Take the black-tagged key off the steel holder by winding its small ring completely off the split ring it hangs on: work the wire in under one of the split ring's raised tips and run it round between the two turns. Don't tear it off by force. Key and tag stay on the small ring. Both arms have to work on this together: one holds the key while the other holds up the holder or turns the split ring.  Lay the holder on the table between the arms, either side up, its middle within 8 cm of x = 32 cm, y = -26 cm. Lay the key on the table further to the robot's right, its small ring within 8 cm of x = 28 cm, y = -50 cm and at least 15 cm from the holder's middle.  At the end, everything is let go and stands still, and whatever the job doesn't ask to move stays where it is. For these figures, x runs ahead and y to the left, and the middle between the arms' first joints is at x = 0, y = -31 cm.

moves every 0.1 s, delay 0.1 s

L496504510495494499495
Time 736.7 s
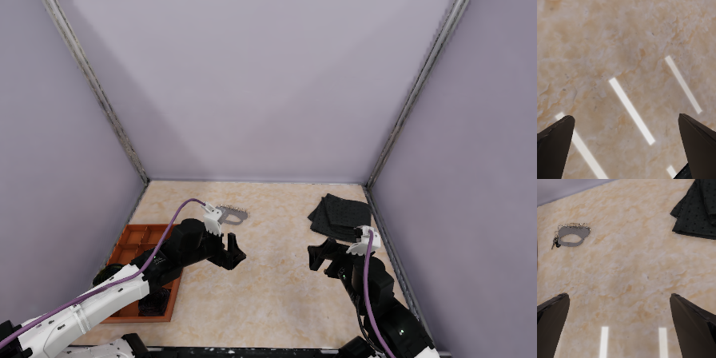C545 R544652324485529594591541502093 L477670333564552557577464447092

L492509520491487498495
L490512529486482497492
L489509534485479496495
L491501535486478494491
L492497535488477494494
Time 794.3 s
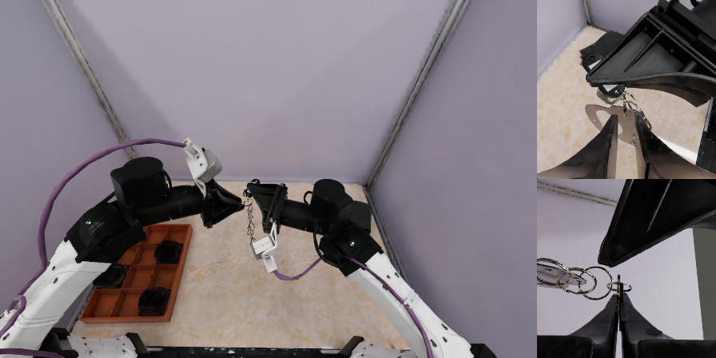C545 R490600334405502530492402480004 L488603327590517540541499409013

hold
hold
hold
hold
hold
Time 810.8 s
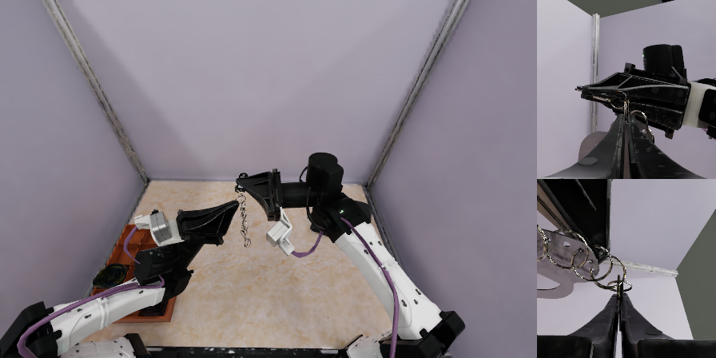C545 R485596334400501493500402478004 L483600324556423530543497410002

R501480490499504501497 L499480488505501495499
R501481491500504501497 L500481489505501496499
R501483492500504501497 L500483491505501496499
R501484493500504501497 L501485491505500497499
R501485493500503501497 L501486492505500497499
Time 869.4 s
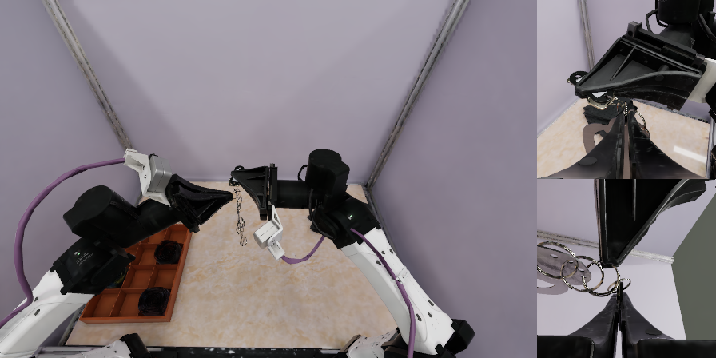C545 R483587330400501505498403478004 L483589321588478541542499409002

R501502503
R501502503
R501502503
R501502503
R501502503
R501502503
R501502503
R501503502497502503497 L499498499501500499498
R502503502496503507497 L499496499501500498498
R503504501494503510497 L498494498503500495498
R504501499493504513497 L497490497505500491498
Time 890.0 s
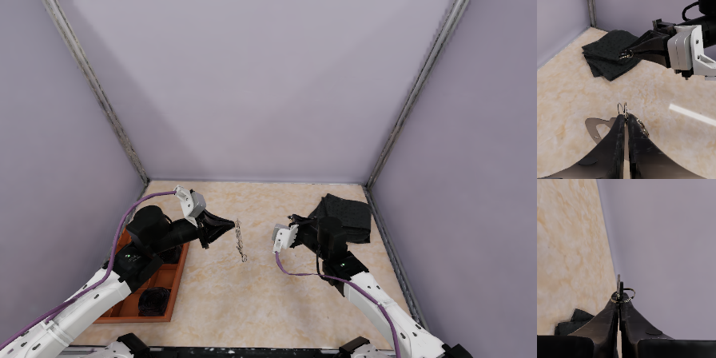C545 R524659356441528576518413546004 L480636334591504541542495409002

R511531509492503486497 L504501514500500510499
R511534507490503485497 L506503515500500511499
R512537505489503484497 L507507515499500513499
R514541504487502482497 L509509518498500515499
R515546502485502480497 L510511520497499516499
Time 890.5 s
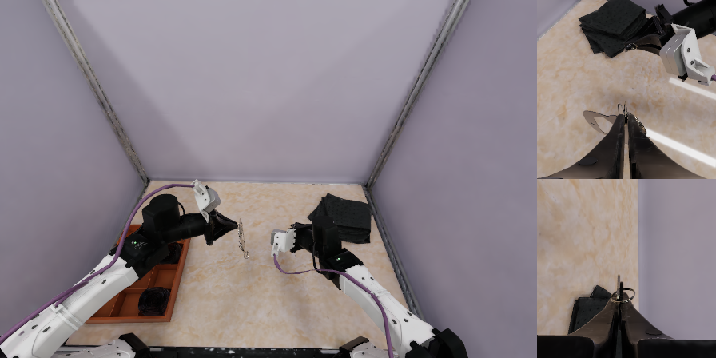C545 R527673356450549571503419558004 L482641338589522539541495409002

R515546497484501480497 L509514520496499517499
R516545495484501480497 L509515520496499517499
R516542491483501480497 L510514520496499518499
R515541489483500481497 L510515520497499518499
R515539486482500481497 L510515519496500518499
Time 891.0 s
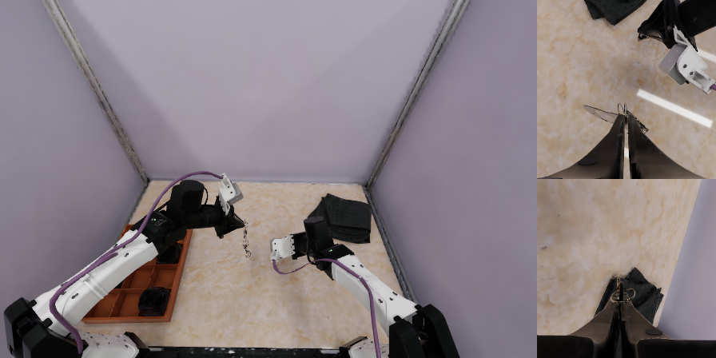C545 R532688354463571560488432572004 L486649344583543535541495409002

R514538483481499482497 L509516519496500517499
R513536480480498482497 L509516519496500517499
R512534477479497483497 L509517518496500518499
R512531473478497483497 L510517517498500513499
R512530470478497484497 L510517517500500507499
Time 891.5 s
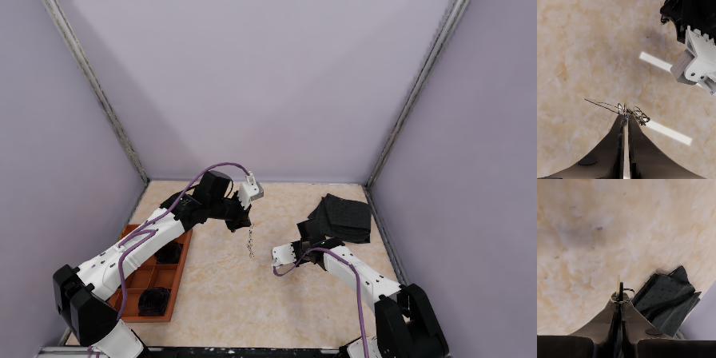C545 R538701347480590540475456586004 L492658350570565529541496409002

R512527468477497484497 L509517516502499503499
R511523468478497486497 L511513517503499500499
R509518473482497488497 L511509516504500499499
R506516481487498492497 L513510516505500498499
R503516488492498495497 L513510516505500497499
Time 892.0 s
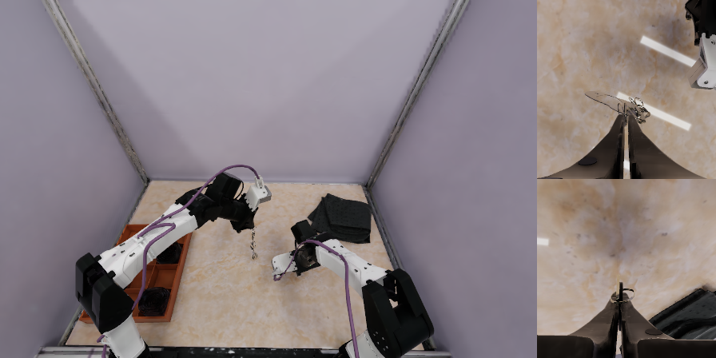C545 R541707339492597521469478592004 L493664351567569527542495409002

R501516493495499497497 L513511515505500497499
R501516495496499497497 L513509515505500497499
R501515495496499498497 L511505514505500497499
R501517495496499498497 L510504513505500497499
R501519494497499498497 L508505512505500497499
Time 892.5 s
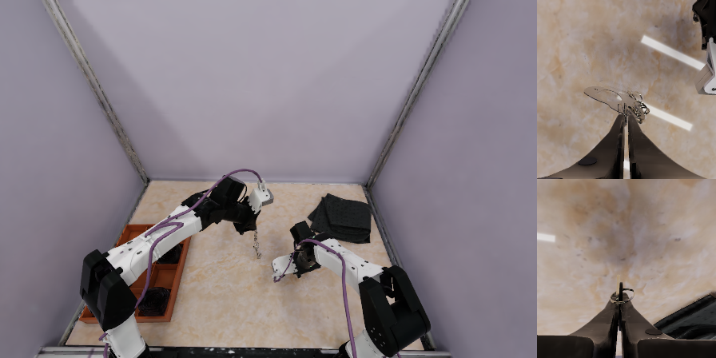C545 R541709338493598518468481593004 L494669352567569527542496409002

R501519494497499498497 L508506512504500497499
R501520493496499498497 L507506511504500497499
R501519494496499498497 L508503512505500497499
R501517494496499498497 L508501511505500497499
R501516493496499498497 L507500511505500497499
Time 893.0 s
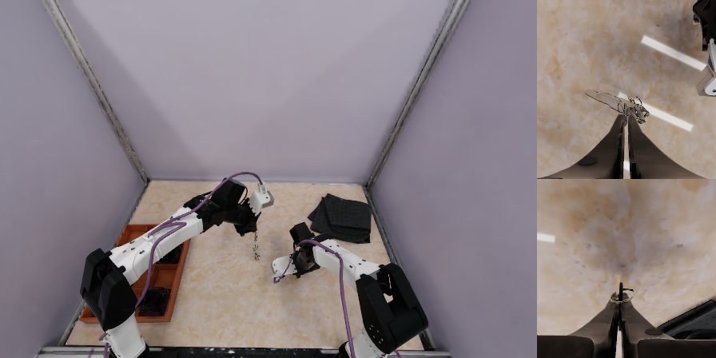C545 R541711338493598518468481593004 L495671353567569528542496409002

R501514493496499498497 L506499510504500497499
R502514493496499498497 L507499510504500497499
R502514492496499498497 L507497510504500497499
R502514492496499498497 L507497510504500497499
R502512493497499498497 L506498509504500497499
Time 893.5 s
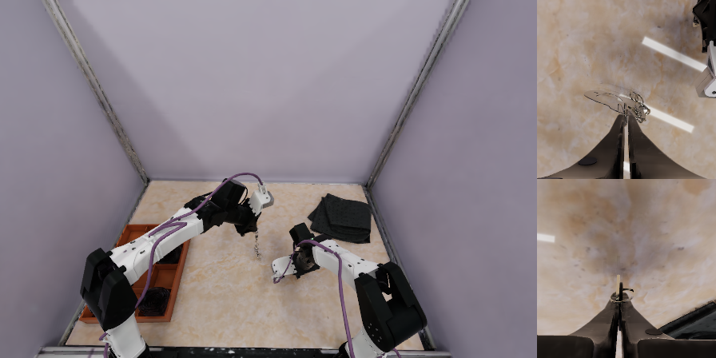C545 R541713338494598517468482593004 L495671354567568528542497409002

R500506496 L505499507503500498499
L502499504
L501500502
hold
hold
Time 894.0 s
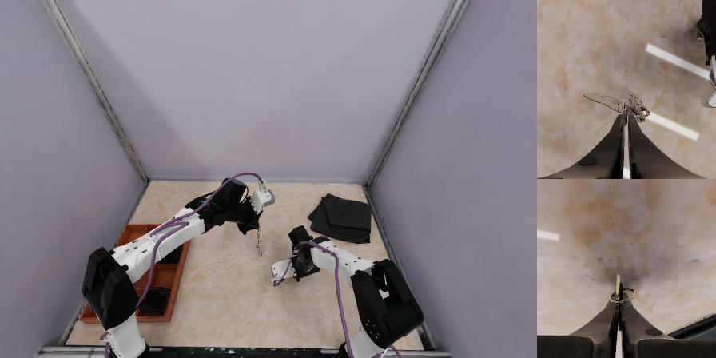C545 R541715337495599515467484593004 L497671355569566530542498409002

hold
hold
hold
hold
hold
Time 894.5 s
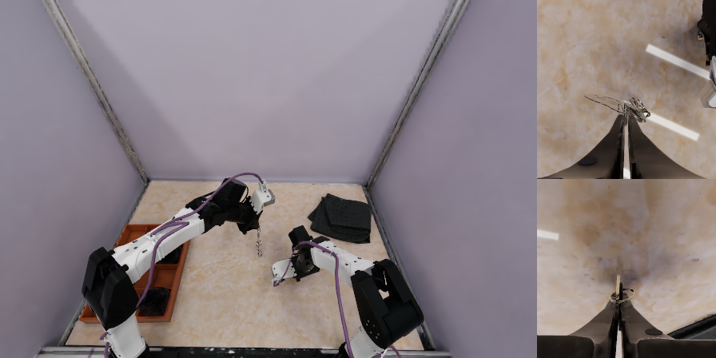C545 R542715337495599515467484593004 L497671355569566530542499409002

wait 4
R500500500500500500514 L486503493
R500500500500500500511 L472505487
R500500500500500500509 L463504483
R500499500500500500513 L458495482
R500499500500500500514 L458496483502500497499
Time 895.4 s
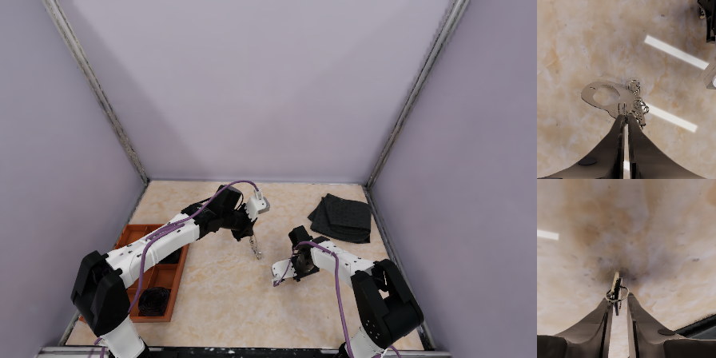C545 R542715337495599515467484593017 L488677351566570529543498410002

R500499500500500500511 L464498483502502496499
R500498500500500500512 L468501483503502495499
R500498500500500500511 L471503484504503494499
R500498500500500500508 L473504485504503494499
R500497500 L475508487504503494499
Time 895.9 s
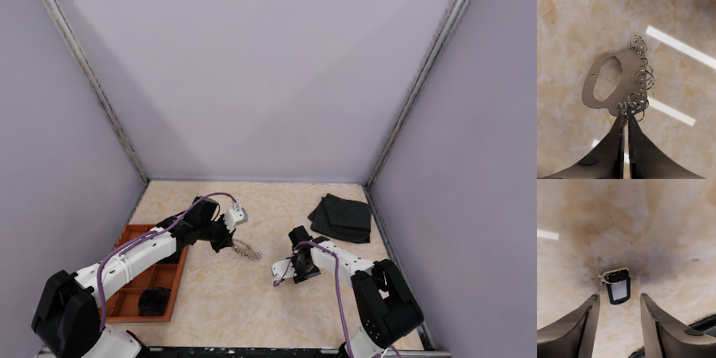C545 R542715337495599515467484593039 L473683344564571530544497410002

R500496500 L478511489504504494499
R500496500 L480513490504504495499
R500485501 L482517491504504495499
R500475501 L485519493505504494499
R499472503 L490514495505503494499
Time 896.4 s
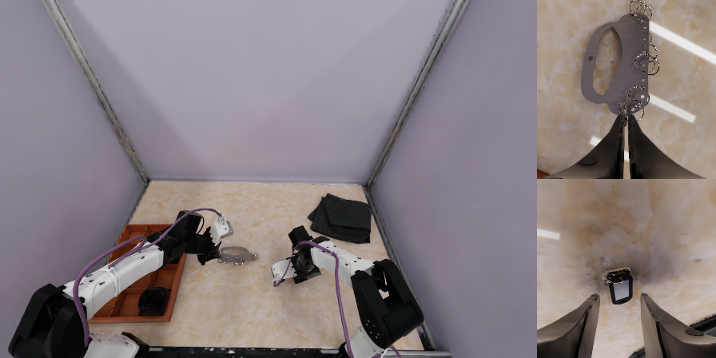C545 R542714336496599514467486593039 L461695338564571529544496410002

R499464503 L493516497505503494499
R500464501 L496516500506503494499
R501471499 L499510501505503494499
R501471498 L501509502504503494499
R501473497 L503505505504503494499
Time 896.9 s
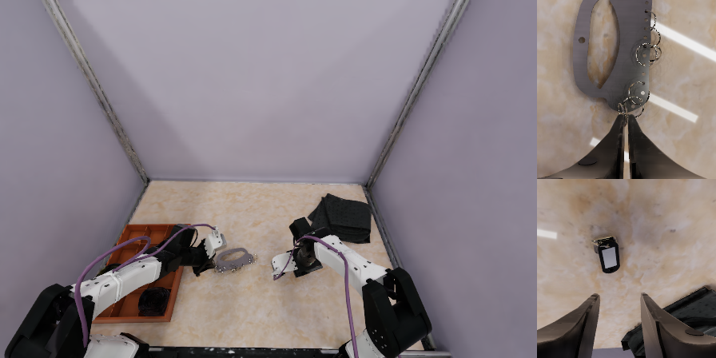C545 R541703338494599516467483593039 L457705336565570530544498410002

R501473497 L503508503503502495499
R501478499 L503506501501502496499
R501480498 L503502501501502496499
R501483498 L504499502501502496499
R501482500 L503500501501502496499
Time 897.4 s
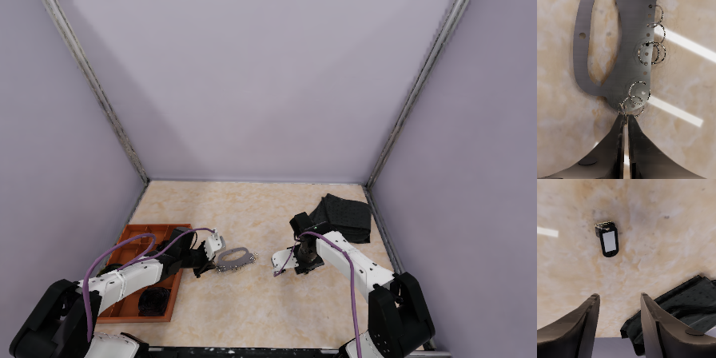C545 R541697337495599514466485593039 L457708337566568531543500410002

R500482501 L503501499500502496499
R500482501 L503501499500502496499
R501483500 L503500499499502496499
R501483500 L502500499499502496499
R500485500 L502500499499502497499
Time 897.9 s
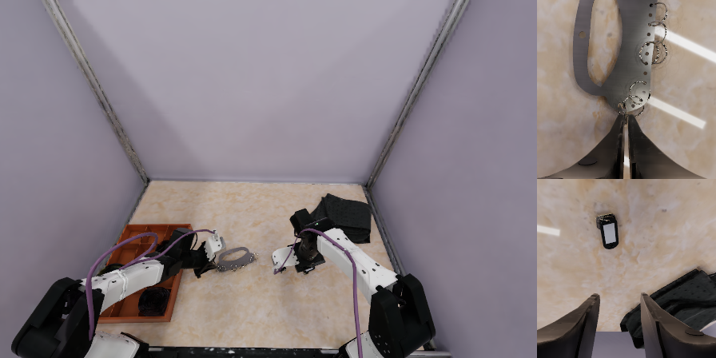C545 R541693337495599514466485593039 L457709337566568531543500410002

R500488501 L502499499499501497499
R500491501 L503498499499501497499
R500492501 L502498499499501497499
R500492502 L502498498499501497499
R500493502 L502498498499501497499
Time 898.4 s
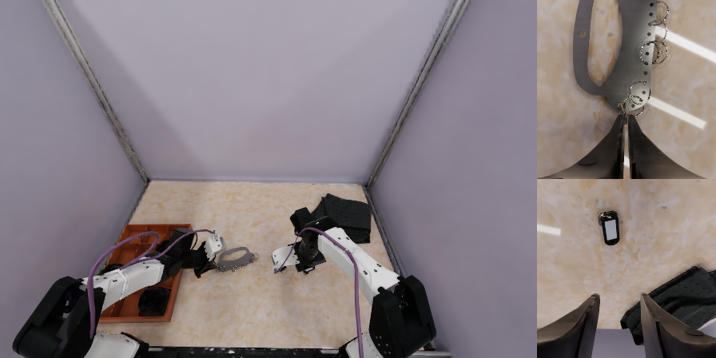C545 R541692337496599514466486593039 L457710337566568531543500410002

R499493502 L502498498499501497499
R500495501 L502498499499501497499
R500498501 L502499499
hold
hold
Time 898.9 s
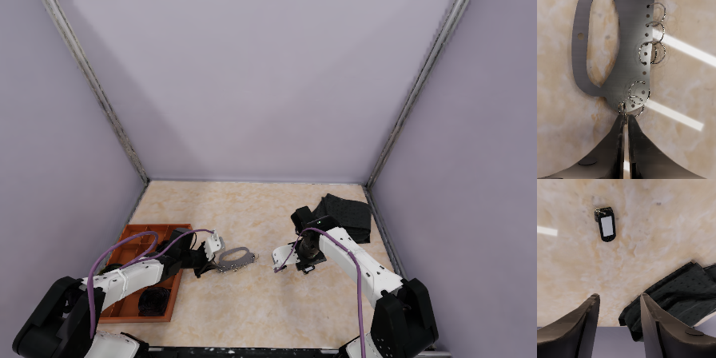C545 R541690337495599516466483593039 L458709337569566530542498409002

hold
hold
hold
hold
L499500500500500500522
L499500500500500500522
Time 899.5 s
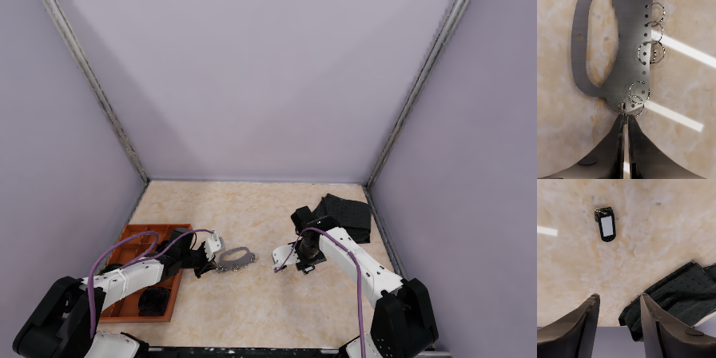C545 R541690337495599516466483593039 L458709337569566530541498409003

L499500500500500500519
hold
hold
hold
hold
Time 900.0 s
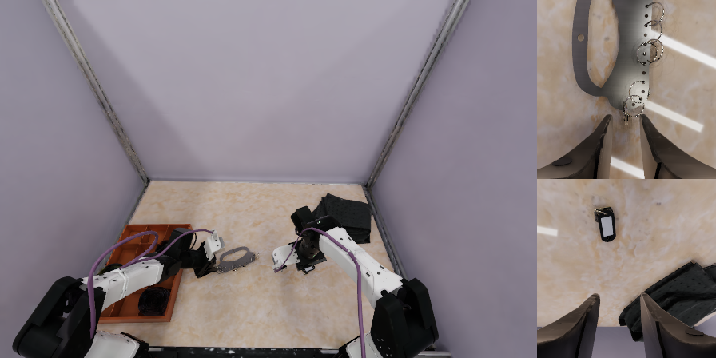C545 R541690337495599516466483593039 L458709337569566530542498409023

L494490497
L488480494
L486468492500500501507
L487458493501501501507
L493453495501502501509
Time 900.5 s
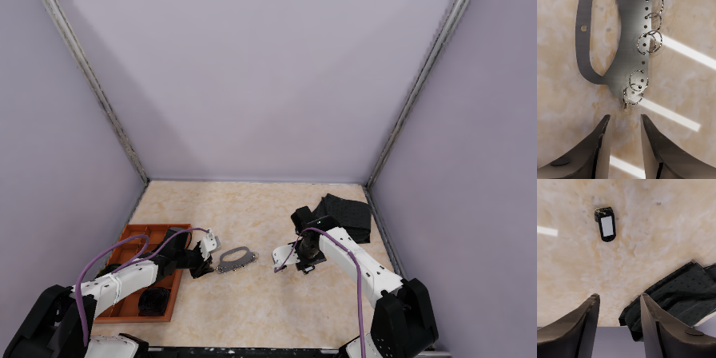C545 R541690337495599516467483593039 L454704335568566532544498410029

L496452496
L497455495499502501507
L497456493
L498468493
L498479494
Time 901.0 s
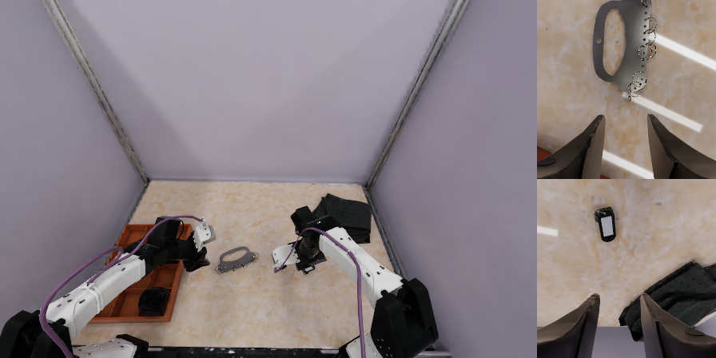C545 R541690337495599516467483593039 L453690336569565532543499410036

L498489494
L498492495
L500490498
L500489500
L500489501
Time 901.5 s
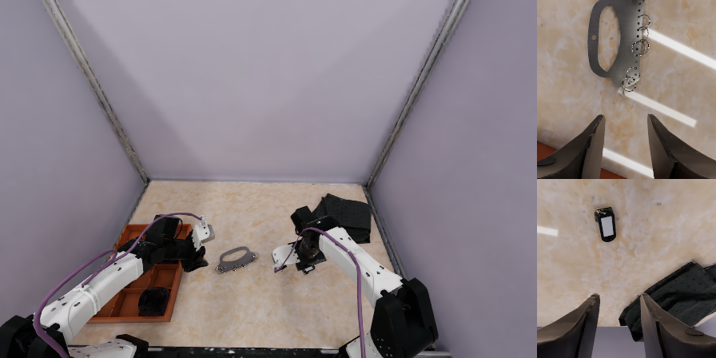C545 R541690337495599516466484593039 L452688334568567529542496410037

L501491501
L500495500
L500499500
hold
hold
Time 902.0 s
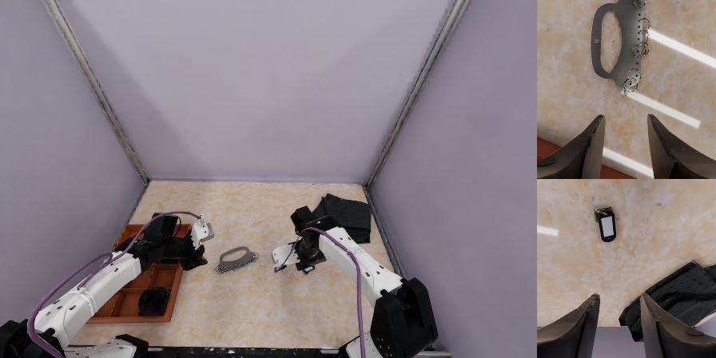C545 R541690337495599516466484593039 L452686334568566530542498409037

hold
hold
hold
hold
hold
